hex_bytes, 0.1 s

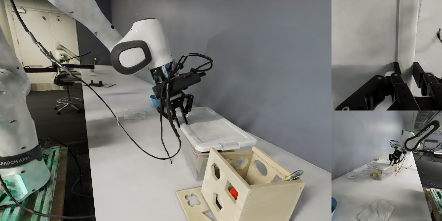R 70 234 556, 38 92 9, -90 39 -21, 25. Camera 374, 2 33 94, 100 -5 0

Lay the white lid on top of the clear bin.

7F97FD7FD800800800FFF
